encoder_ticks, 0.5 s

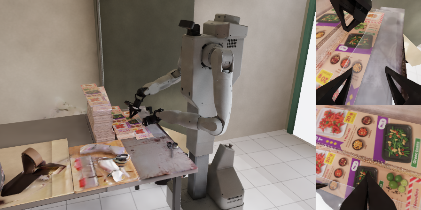R joints 13 -49 15 112 -55 -47 -14, 464 -301 52, 52 18 -83, 27 -96 -4, 0. L joints 7 20 -56 -100 2 32 20, 362 -198 27, 25 -76 -60, -96 -28 -4, 79. Camera 981 1690 899, -33 -88 -34, -94 35 0
2198,1495,2220,3324,1423,1512,1884,0,2123,2270,1408,909,2071,2414,2273,79

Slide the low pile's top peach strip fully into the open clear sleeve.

2019,1300,2425,3241,1565,1618,2293,0,2149,2262,1416,944,2073,2415,2286,80
